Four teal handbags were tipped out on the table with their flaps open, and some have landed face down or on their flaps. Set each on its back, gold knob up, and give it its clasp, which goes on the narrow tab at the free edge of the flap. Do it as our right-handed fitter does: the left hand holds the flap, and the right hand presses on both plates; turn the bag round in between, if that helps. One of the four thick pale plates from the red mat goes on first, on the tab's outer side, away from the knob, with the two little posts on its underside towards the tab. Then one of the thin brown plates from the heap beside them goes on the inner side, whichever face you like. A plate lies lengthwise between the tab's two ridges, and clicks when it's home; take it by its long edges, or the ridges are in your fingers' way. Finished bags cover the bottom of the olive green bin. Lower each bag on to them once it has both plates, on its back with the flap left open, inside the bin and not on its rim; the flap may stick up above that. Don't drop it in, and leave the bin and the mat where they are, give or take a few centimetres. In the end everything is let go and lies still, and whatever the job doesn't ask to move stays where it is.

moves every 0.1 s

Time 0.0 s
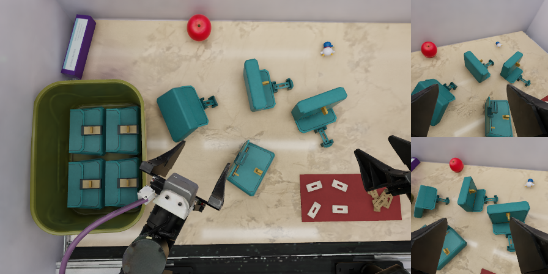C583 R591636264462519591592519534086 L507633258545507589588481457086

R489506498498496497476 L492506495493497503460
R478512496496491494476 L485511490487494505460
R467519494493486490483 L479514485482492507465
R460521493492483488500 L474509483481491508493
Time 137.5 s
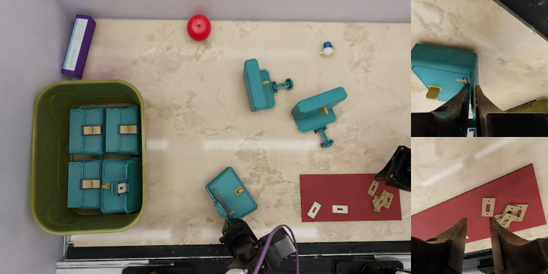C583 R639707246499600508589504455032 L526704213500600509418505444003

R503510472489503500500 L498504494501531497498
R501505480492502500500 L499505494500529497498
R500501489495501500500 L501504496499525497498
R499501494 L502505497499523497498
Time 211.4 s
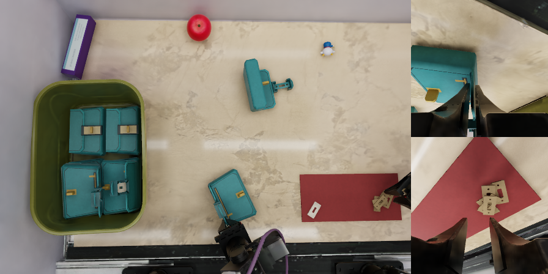C583 R645706233500600506571504430032 L523705212499600509408503460003

R498509473490503502500 L503500495500524494498
R498504481493501501500 L503500496499522494498
R498501488495500501500 L503501497499521493498
R498500494 L502501497498521493498
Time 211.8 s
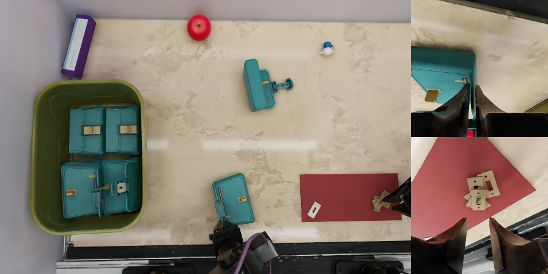C583 R645708228499600499570500428032 L521705212502600509402504479003

R499499498 L505500496498516494498
L509499496498511494498
L511499495498507494498
L510499495498504495498
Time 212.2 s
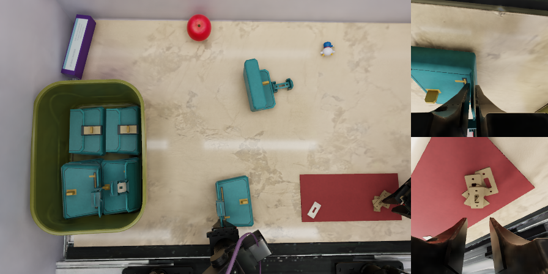C583 R644708227499600498570499428032 L520706212503600508401504489003

R501500502 L510499496498503495498
R501500502 L509499496498502495498
L508499496499501495498
L506499497499501496498
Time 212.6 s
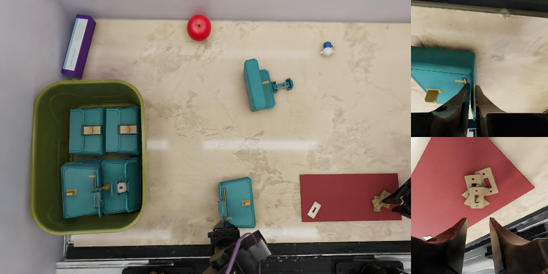C583 R644708227499600498570499428032 L522705212507600507401507491003

L504500498
hold
hold
hold
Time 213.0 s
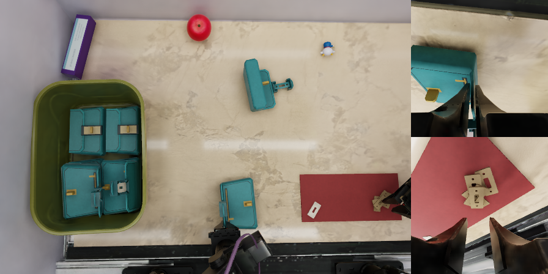C583 R644708227499600498570499428032 L522705211509599506401509491003

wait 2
R500503502
R500506502
R500510502
R500513501
R499514500
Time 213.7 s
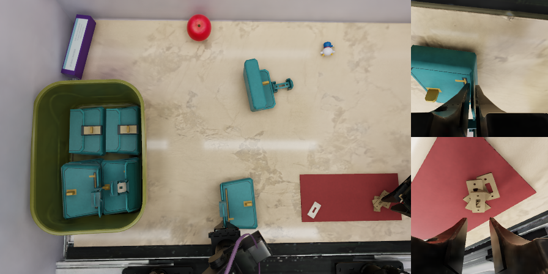C583 R645709228499600498570499428032 L522705211509599506401509491003

R498516498
R498514498
R498514498
R498512498
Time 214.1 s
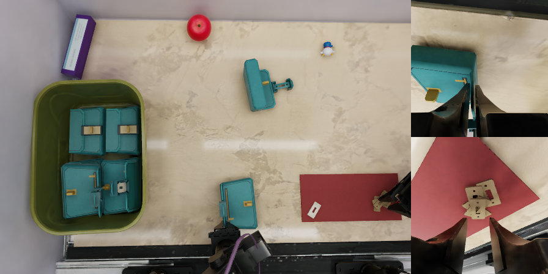C583 R645713228499600498570499428032 L522705211509599506401509491003

R498511498
R498510498
R498509498
R498509497
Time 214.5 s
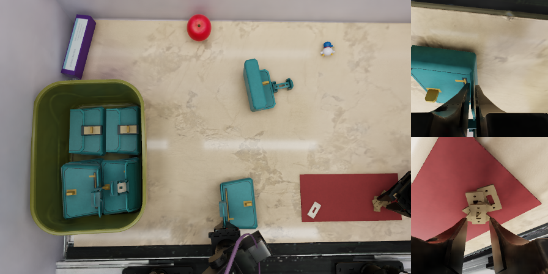C583 R645714228499600499570500428032 L522705211509599506401509491003

R497509497
R497508496
R497506496
R497505497
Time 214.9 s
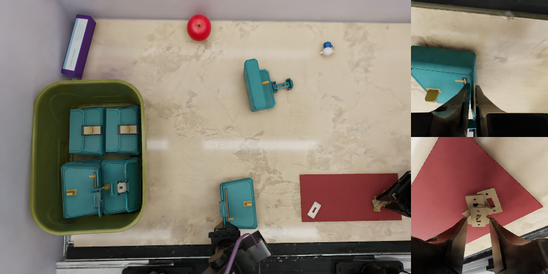C583 R645715228499600499570500428032 L522706211509599506401509491003

R497504496
R497504496
R497503496
R498502498
